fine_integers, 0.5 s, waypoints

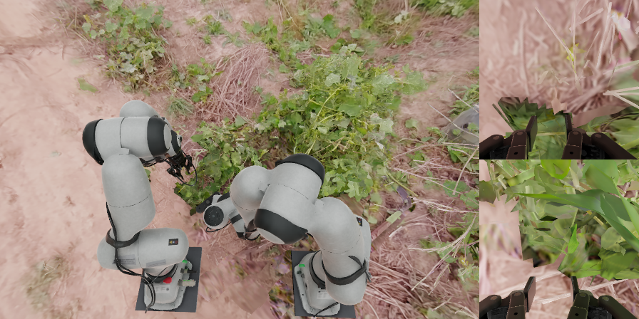R 226 98 69, 29 -3 -96, 61 -76 21, 46. L 444 306 63, -24 -22 -95, 69 -73 -1, 37. Camera -151 31 1277, 50 0 -87, 3 -100 2
22636,9820,6899,28009,10244,3983,4593,44415,30571,6316,27803,11059,-4661,3686

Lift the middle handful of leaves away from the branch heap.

25279,12683,3763,27999,10335,4016,4556,43064,28502,3367,27804,11045,-4504,3726
